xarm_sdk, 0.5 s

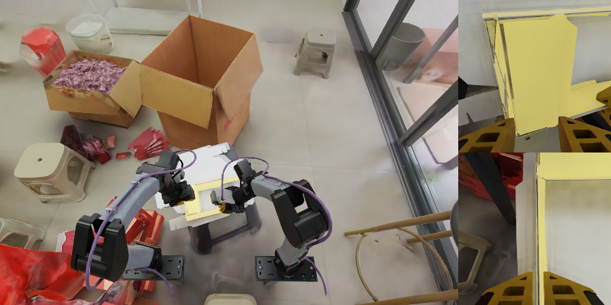R 205 -3 541, -19 68 -71, 97 26 -1, 3. L 221 127 588, 4 -33 -94, 24 -91 33, 29. Camera -113 -43 1435, 54 1 -84, 1 -100 -1
right.set_servo_cartesian([204.9, -2.6, 540.8, -179.5, -44.9, 104.4])
right.set_gripper_position(29)
left.set_servo_cartesian([220.9, 126.5, 588.3, 160.9, 2.2, 13.9])
left.set_gripper_position(266)

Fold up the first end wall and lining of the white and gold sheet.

right.set_servo_cartesian([204.8, -2.6, 540.9, -179.5, -44.9, 104.4])
right.set_gripper_position(0)
left.set_servo_cartesian([226.7, 142.3, 588.9, 178.9, 0.2, 15.7])
left.set_gripper_position(545)
